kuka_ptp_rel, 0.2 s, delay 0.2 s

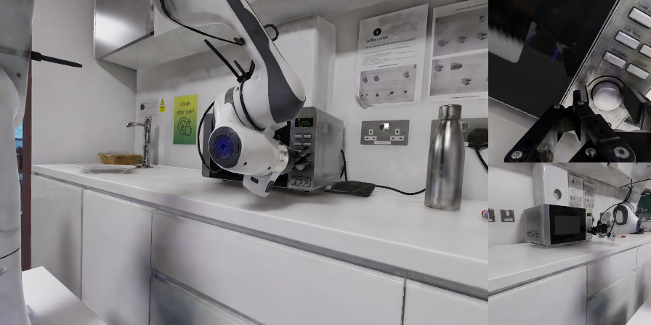R joints -17 6 -4 -141 150 126 -8, 624 -158 92, 99 5 -10, 9 -90 42, 45. Camera -36 -454 120, 80 59 -4, 59 -80 4

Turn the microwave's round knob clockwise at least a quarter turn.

PTP_REL {A1 -0.24, A2 -0.06, A3 0.27, A4 -0.06, A5 0.08, A6 0.01, A7 -0.07}
GRIP(44.5)
